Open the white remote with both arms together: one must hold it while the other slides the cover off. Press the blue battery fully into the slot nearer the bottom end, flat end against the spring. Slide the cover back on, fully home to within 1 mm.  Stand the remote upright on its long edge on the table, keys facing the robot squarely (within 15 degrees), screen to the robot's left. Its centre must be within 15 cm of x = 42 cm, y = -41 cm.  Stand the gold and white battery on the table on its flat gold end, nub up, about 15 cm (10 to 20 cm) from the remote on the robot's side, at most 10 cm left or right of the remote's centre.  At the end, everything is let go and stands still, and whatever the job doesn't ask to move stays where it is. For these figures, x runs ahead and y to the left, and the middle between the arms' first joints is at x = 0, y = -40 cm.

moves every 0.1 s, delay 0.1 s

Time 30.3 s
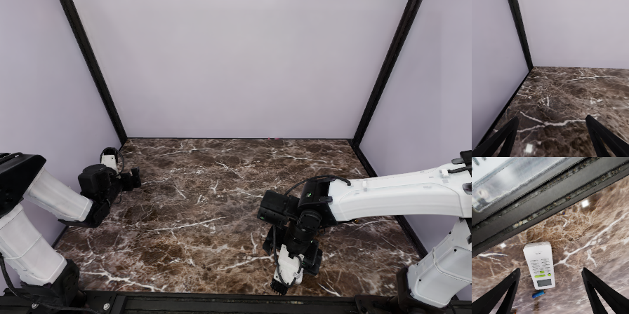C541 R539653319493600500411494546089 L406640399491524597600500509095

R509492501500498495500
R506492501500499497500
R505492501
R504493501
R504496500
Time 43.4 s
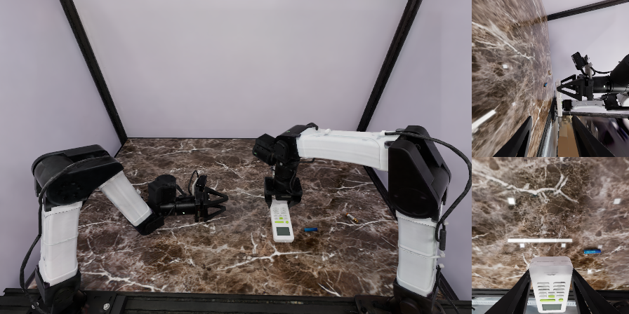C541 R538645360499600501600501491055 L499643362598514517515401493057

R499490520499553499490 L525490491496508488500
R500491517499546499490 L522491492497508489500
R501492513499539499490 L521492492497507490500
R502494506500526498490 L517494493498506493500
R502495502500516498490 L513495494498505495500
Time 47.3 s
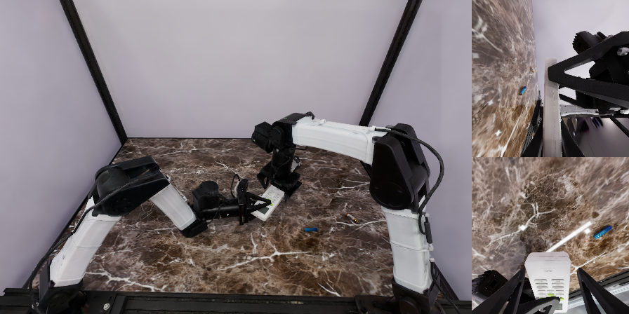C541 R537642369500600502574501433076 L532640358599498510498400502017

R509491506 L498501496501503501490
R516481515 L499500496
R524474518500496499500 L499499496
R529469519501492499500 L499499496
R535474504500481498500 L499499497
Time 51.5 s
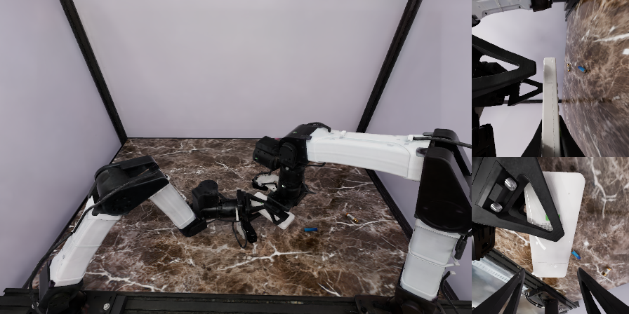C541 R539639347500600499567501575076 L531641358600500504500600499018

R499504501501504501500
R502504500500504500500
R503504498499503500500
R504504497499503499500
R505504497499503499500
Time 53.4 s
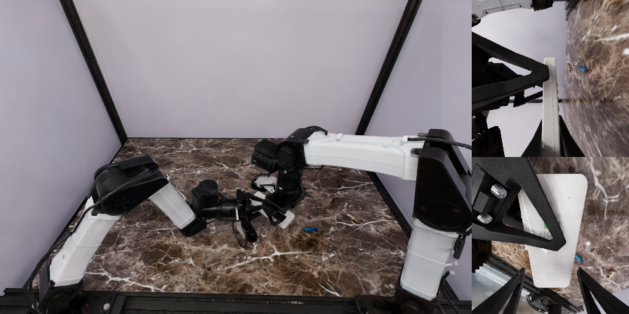C541 R538641347499600501569501572076 L531641358600500504500600499018

hold
hold
R500500500500499499460
R500500500500499499460
R500500500500499499460
R500500500499500500460
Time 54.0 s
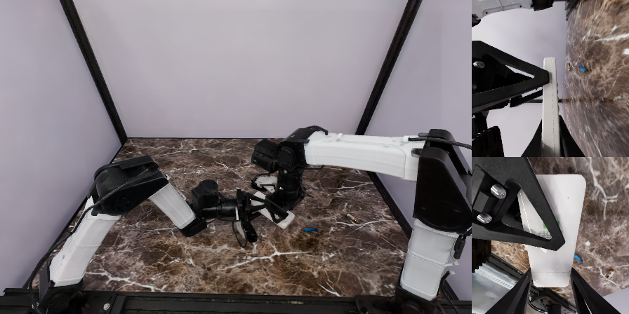C541 R538641348499600501569500572054 L531641358600500504500600499018

R500500500499500500460
R500500500500500500460
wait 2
R504500497
R508501493
R512501489
R515500486
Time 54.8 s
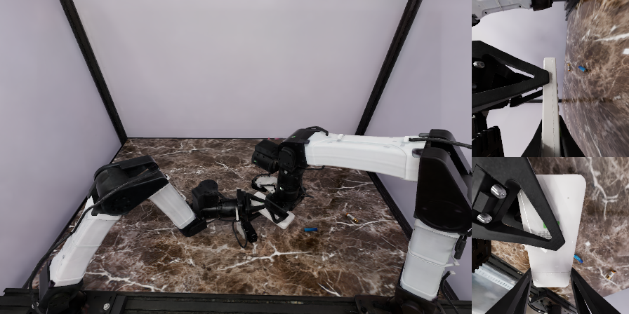C541 R538641347498600501569500572054 L531641357600500504500600499018

R518498484 L499498502
R521498482 L498498503
R525498479497499496490 L498498504
R529498476496499495490 L498498505
R537497473494499493490 L497499505
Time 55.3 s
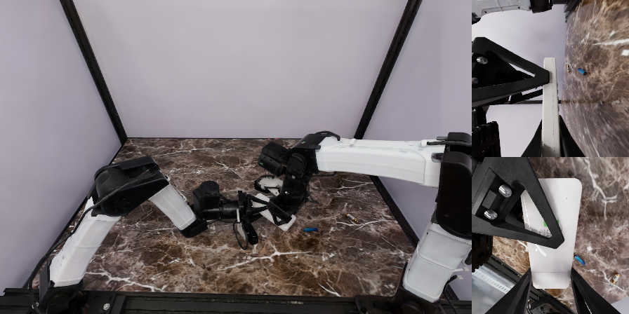C541 R539641346492599506570501572054 L532641356600500503500600499018

R546496470493500491490 L497500505
R562496480492499489490 L497501506
R577497491491499487490 L496502508
R585505509490500485490 L495505510502498501490
R591514521489502482490 L493509508503500502490
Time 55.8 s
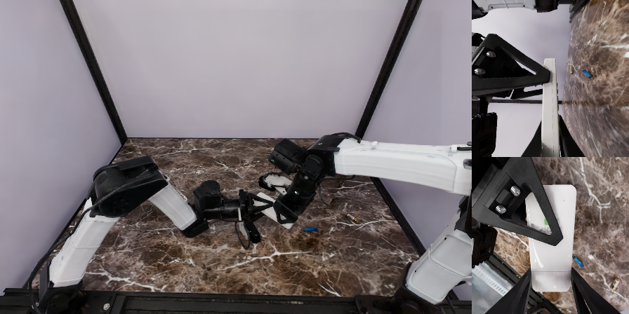C541 R541638347481598510566505575054 L533638356600498505502600495018

R578531531489505477490 L492512502505502503490
R566545541490509474490 L491513495507506503490
R555558552491512470490 L491512489508508503490
R549565562495514469490 L495505482510510500490
R557566564498517468490 L503496473511513497490
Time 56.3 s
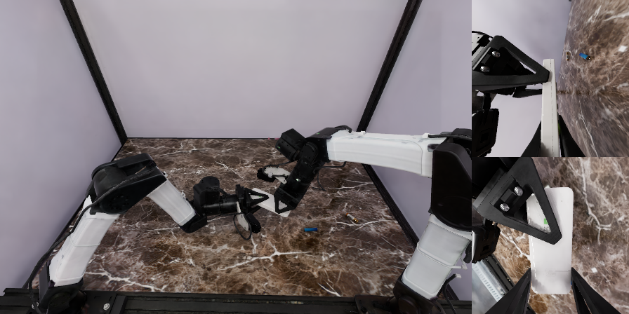C541 R539643358471596499554517583054 L530644366598506517496599489018

R565564565501519469490 L510485466513515494490
R570555558505520471490 L515473460514518490490
R572548554509520471490 L517463457515519488490
R574545551511522471490 L519457455515521485490
R574546550512522470490 L520454454516522485490
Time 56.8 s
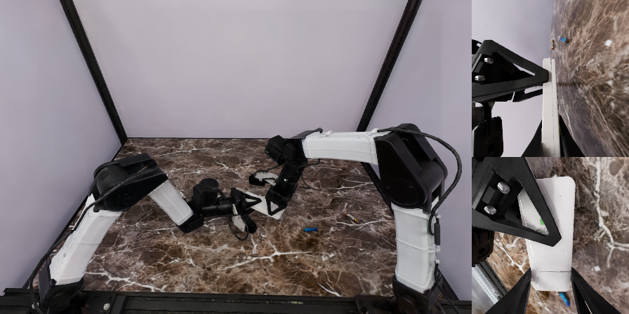C541 R536653363473596488550525583055 L526653371596516523487598485017

R574545549512522470490 L520454454515522484490
R575544549512522470490 L520453454515522484490
R575543549512523470490 L521452454515522484490
R575543549512523470490 L521452453515522484490
R575543549512523470490 L521452453515522484490
R575543549512523470490 L521452453515522484490
R575542549512523470490 L521452453515522483490
R575542549512522470490 L521452453515523483490
R575542549512523470490 L521452453515523483490
R575542549512523470490 L521451453515523483490
R575542548512522470490 L521451453515523483490
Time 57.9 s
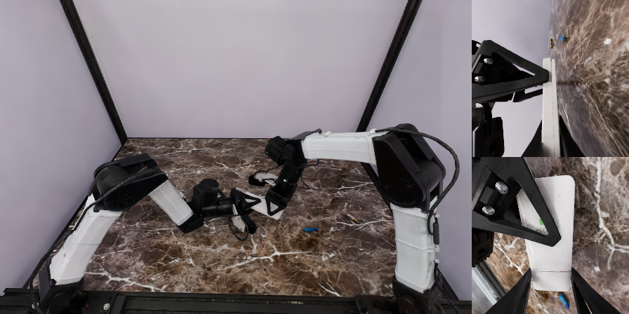C541 R535654363473595488549525583055 L526654371595517524486598486017

R575542548512522470490 L521451453515523483490
R575542549512522470490 L521451453515523483490
R500500500500500500490 L521451453515523483490
L521451453515523483490
R503502503 L521451453515523483490
R505503506 L521451454515522483490
R505503508502502499490 L520452458515521484490
R503504511503502500490 L518453461515520484490
R501505514504502501490 L515454465515519485490
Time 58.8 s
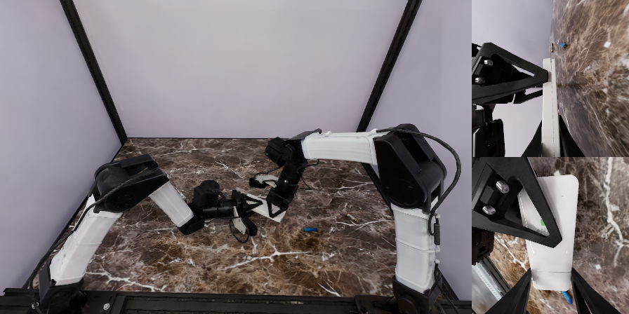C541 R536654360475596484549527583055 L527653368596517521487598485017

R500505516505503501490 L514454467515519485490
R499505517505503501490 L513454468515518485490
R499505518505503501490 L513454468515518485490
R499505518505503502490 L513454468515518485490
R499505518506503502490 L513454468515518485490
R499505518506503502490 L513454469515518485490
R499505519506503502490 L513454469515518485490
R499505519506503502490 L513454469515518485490
R499505519506503502490 L513454469515518485490
R499505519506503502490 L513454469515518485490
R499505519506503502490 L513454469515518485490
R499505519506503502490 L513454469515518485490
R498505519506503502490 L513454469515518485490
R499500513507505499490 L512454469515518485490
R500495507508507496490 L512454469515518485490
R501490502509510493490 L512455469515518485490
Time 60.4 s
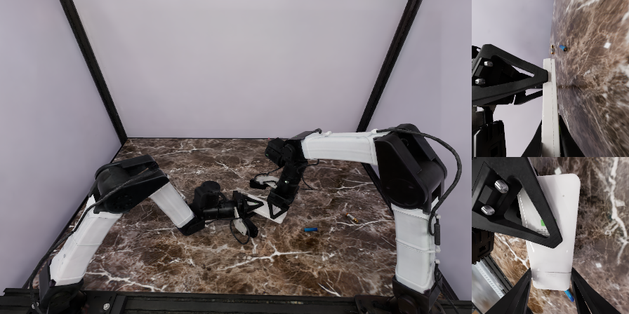C541 R537653359477596483550527583055 L528653367597516520487598485017

R501488497510511491490 L511458471514517486490
R501489496510512490490 L509465475512515489490
R501491496509513490490 L507471479509513491490
R500492496509513490490 L504478485507510493490
R500493496509513491490 L503485490504507495490
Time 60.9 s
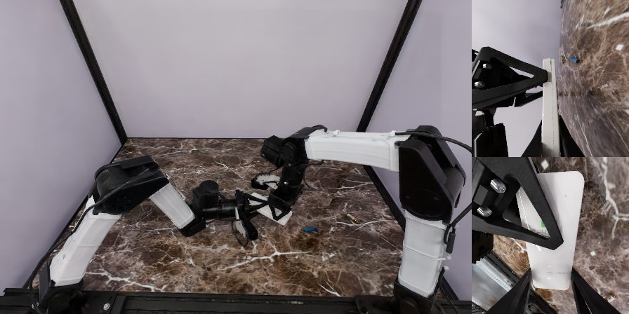C541 R539645352488599491559515579055 L530645361599505511495600496017

R500492496509512490490 L501489496502504496490
R501491497510512490490 L500493501
R500494503509509492490 L499496507498498498490
R500498510509507494490 L498499511497495500490
R500501515508504496524 L498502515496493501490
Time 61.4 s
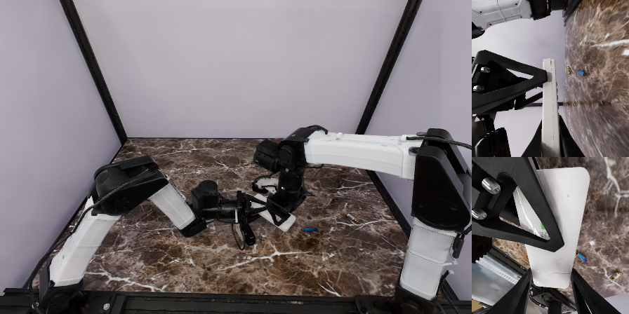C541 R539641345498600494568506573055 L531641355600499499501600503017

R500503516507503497524 L498505516495493502490
R500504516507503498523 L498505516495493502490
R499504512505503498500 L496520524492490506490
R499504510504502498500 L494538525488489510490
R500503507 L494544523488489512490
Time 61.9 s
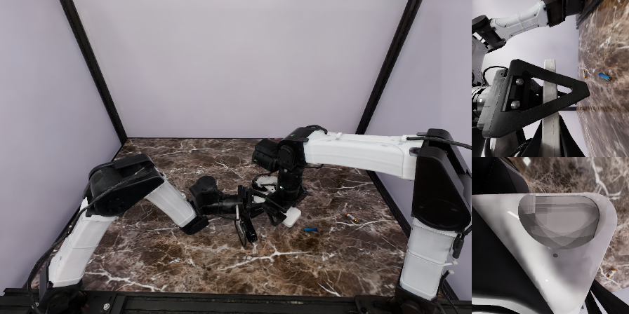C541 R539641348500600499570501572078 L533630353599490495511599509018

R500501504 L494543520489490511490
R505497496 L495541516490492511490
R508493490 L496536513492493510490
R507494489 L496526509494495508490
R507494489 L497514504497497505490
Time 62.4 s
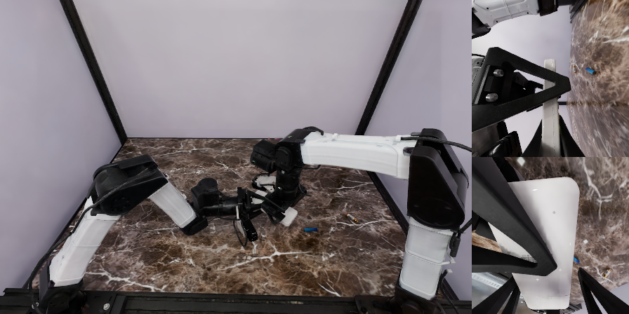C541 R539642350502600503570496571078 L532638357600497502503600502018

R507495489498500502500 L498506500
R506496489497499502500 L500501498
R506496489497499501500 L500498498
R505496490497499502500 L500496498
R504496491497499502500 L501496498
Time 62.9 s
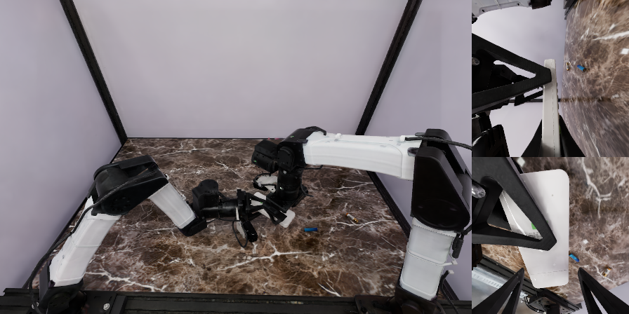C541 R540642349502600503570496571078 L531642358600501505499600499018

R502498492 L501496498
R500500495 L500496498
R500502497 L501496498
R500502498 L500496498
R500502499 L500497498
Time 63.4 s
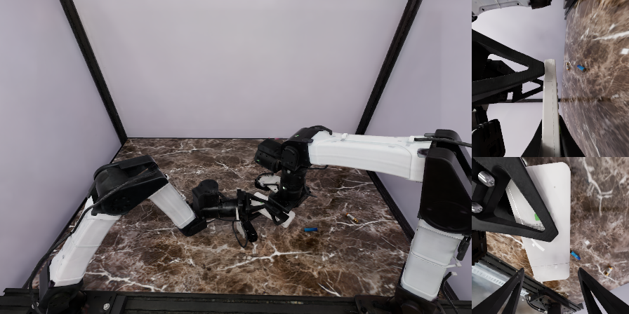C541 R540640348500600502571499571078 L531642358600501505499600499018

R501502499 L500497499
L500497499
L500497499
L501497499
L500497499
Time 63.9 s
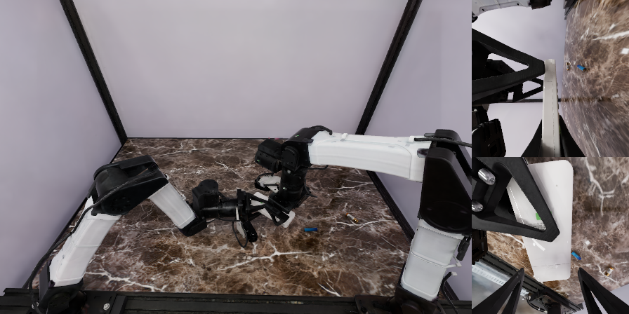C541 R540640347500600501570499571078 L531641358600501505499600499018

L500498499
L500498499
hold
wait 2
R503501498500495499494
R505501496500489500494
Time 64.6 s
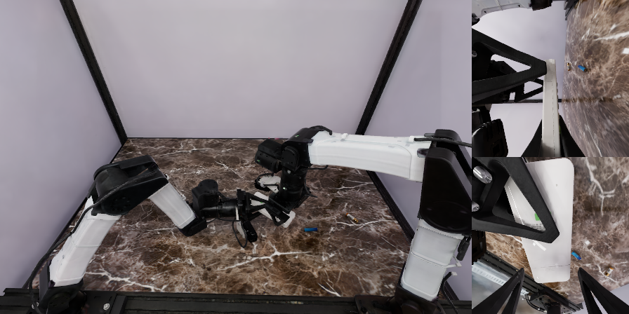C541 R541641347500600501570499572077 L531641358600500504500600500018

R505501496500490500500
R502498498500493501500
R498493501502496503500
R497492502502498503500
R497492502502499503500
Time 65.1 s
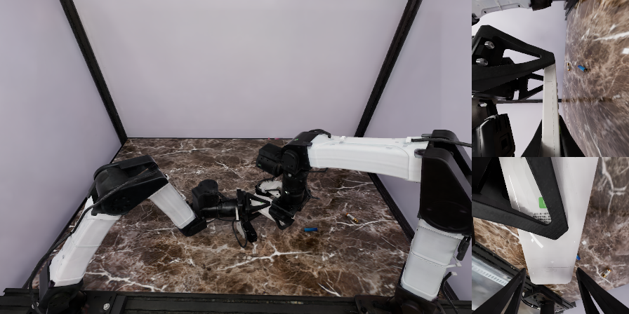C541 R543643346503600499564499577072 L531641358600500504500600500018

R497492502502500503500
R497493502502500503500
R497494502502500503500
R497497502
R498499502
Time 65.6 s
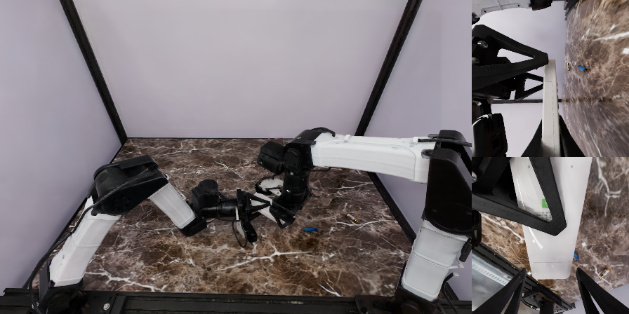C541 R542641346501600500563499578072 L531641358600500504500600500018

R498501501
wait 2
R497502502
R495504503500500501500
R495504503
R496504503
R497504502
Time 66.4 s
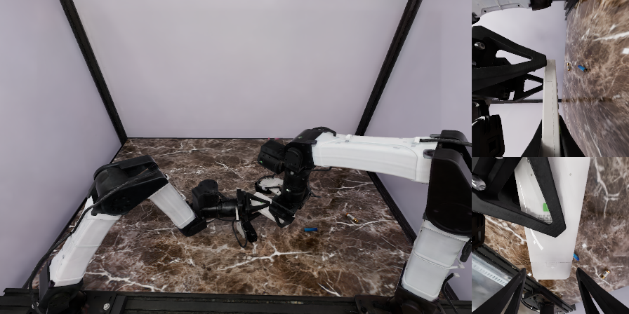C541 R542641346499600501563500578072 L531641358600500504500600500018

R498504502
R499504501
R499504501
R499504501
R499503501
R499503501
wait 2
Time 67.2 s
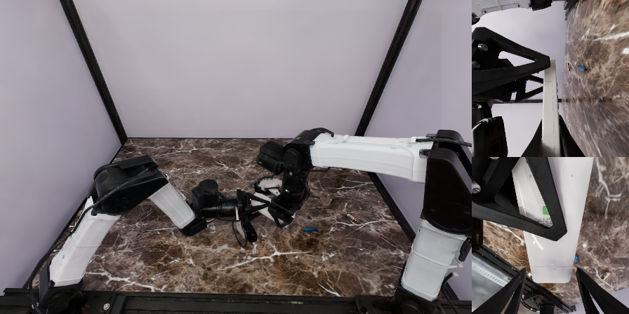C541 R541642346499600500563500578072 L531641358600500504500600500018

R499498501
R499498501
R499498501
R499498501
R499498501
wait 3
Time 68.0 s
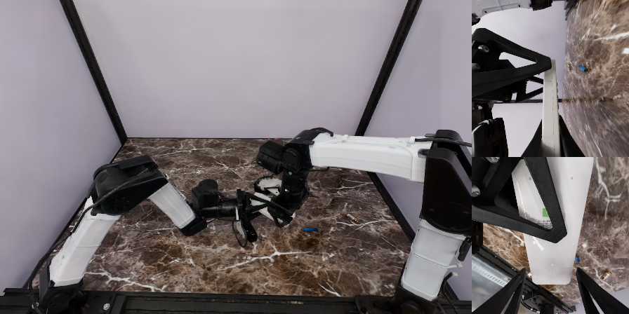C541 R541642347499600500563500578072 L531641358600500504500600500018

hold
R501499499499500500491
R501498499499500500491
R501498499499500499493
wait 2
R502501498
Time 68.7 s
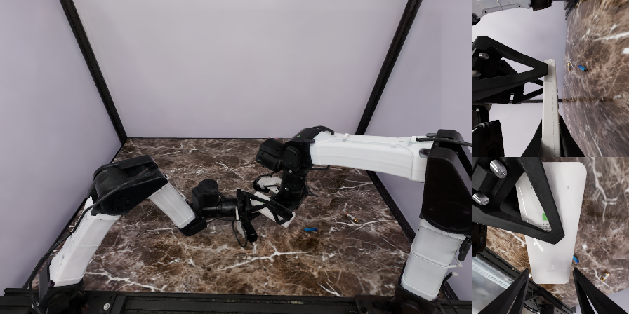C541 R540641348498600501563501577063 L531641358600500504500600500018

R503502497
R503502497
R502501498
R501500499
R501500499
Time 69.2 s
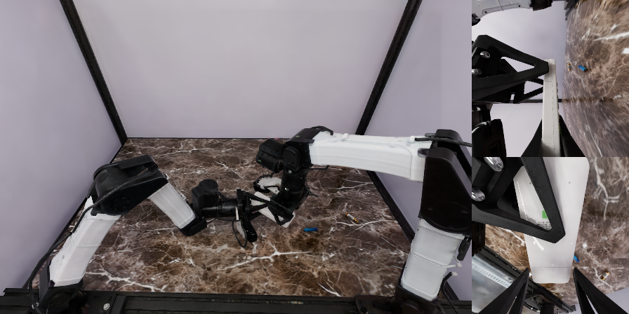C541 R541641347499600500563501577063 L531641358600500504500600500018

hold
hold
hold
R500500500501500501460
R500500500501500501460
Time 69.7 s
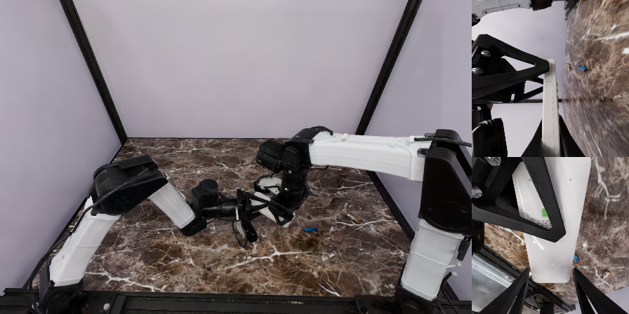C541 R541641347499600500563501577059 L531641358600500504500600500018

R500500500501500501460
R500500500500500500460
R500500500500500500460
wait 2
R504500497
R509500493
R514500489
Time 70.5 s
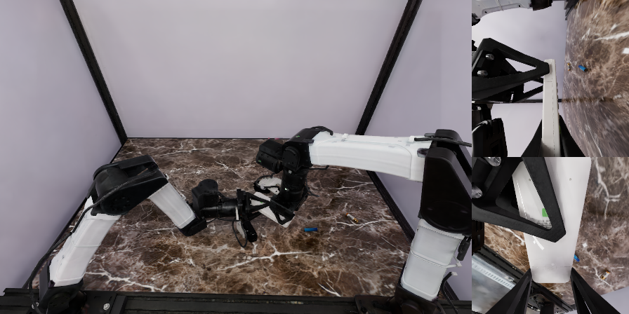C541 R541641347499600500563501577054 L531641358600500504500600500018

R517500487
R521499484
R523498483 L499498503
R527497481499500497490 L498498504
R528497481498500497490 L498498504
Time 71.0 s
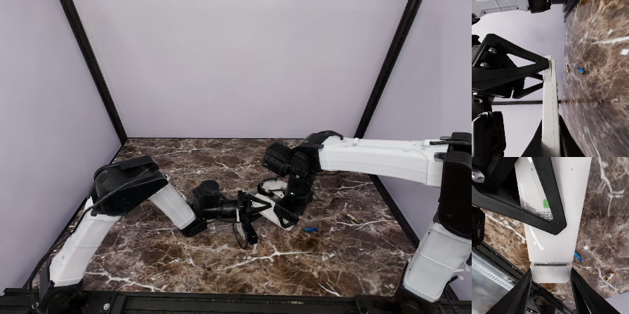C541 R544641343496600501563502578054 L532642357600501503499600500018

R528497484 L499498503
R530497486 L500498501
R541498500499500497490
R550498513
R549504532
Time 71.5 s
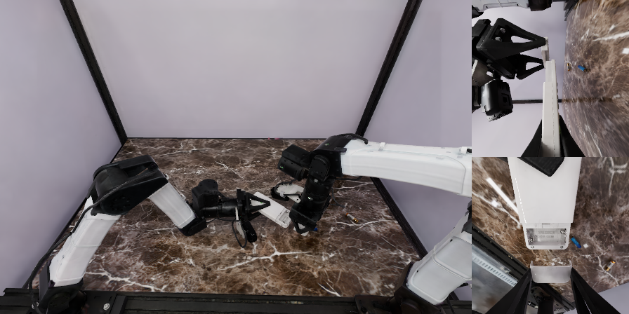C541 R554640340497600501564501577054 L531641358600500504500600500018

R544510542500498497490
R517524548500496497490
R493536553500494498490
R470543561502494500490
R460543567504496502490
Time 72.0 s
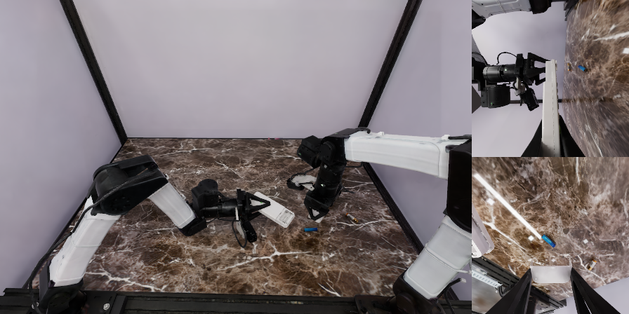C541 R566647354501600496566502575054 L531641358600500504500600500018

R467538563505497502490
R478534558505498502490
R490525538504499502490
R498517523503500501490
R500512512503500501490
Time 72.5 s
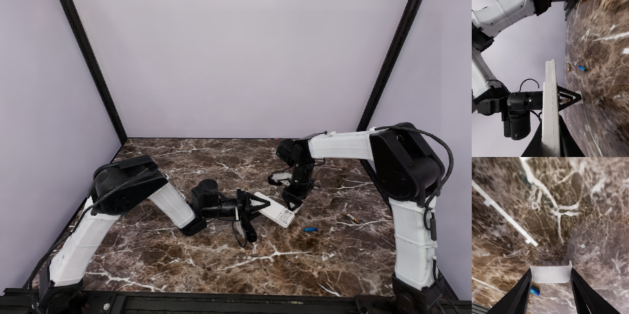C541 R557662373500600498563501577054 L531641358600500504500600500018

R499511508
R499511506
R501511502
R503510500
R503509499
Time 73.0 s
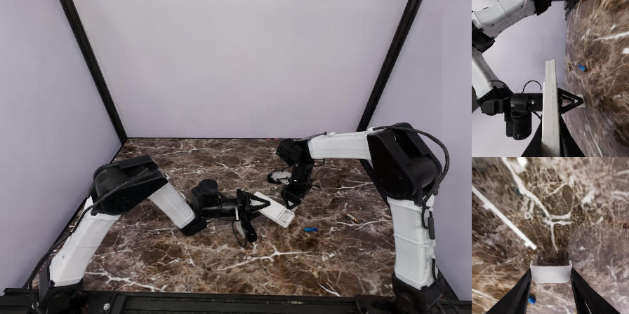C541 R556663376498600502563500577054 L531641358600500504500600500018

R504509498
R504509498
R504508498
R503506498
R503503499
